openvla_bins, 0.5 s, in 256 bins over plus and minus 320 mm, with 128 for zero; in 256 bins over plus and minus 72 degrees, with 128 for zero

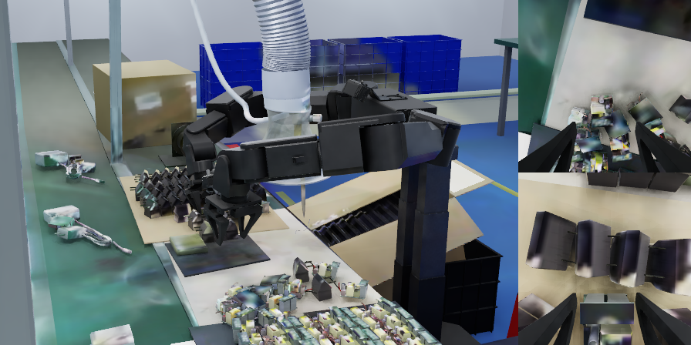R -131 108 2073, 16 98 -8, -91 12 -39, 58. L -59 134 1616, -8 91 40, 79 -18 58, 58. Camera 728, 0 -96 -29

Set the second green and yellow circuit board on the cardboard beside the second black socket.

125 93 124 127 129 131 151 128 128 128 128 128 128 154
